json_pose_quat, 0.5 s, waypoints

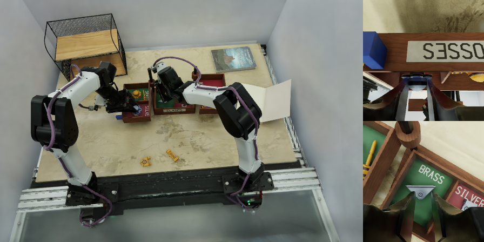R 418 6 75, 65 36 -67, 48 -88 0, 26. L 338 140 96, -2 -31 -95, 100 -3 -2, 27. Camera -166 -35 902, 47 -3 -88, -8 -100 -1
{"right": {"position": [0.418, 0.006, 0.075], "rotation": [0.101, -0.884, -0.228, -0.396], "gripper": 0.026}, "left": {"position": [0.338, 0.140, 0.096], "rotation": [0.104, 0.707, 0.689, -0.119], "gripper": 0.027}}

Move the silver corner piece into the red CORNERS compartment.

{"right": {"position": [0.418, 0.005, 0.075], "rotation": [0.100, -0.884, -0.228, -0.396]}, "left": {"position": [0.337, 0.140, 0.089], "rotation": [0.097, 0.706, 0.690, -0.126], "gripper": 0.000}}
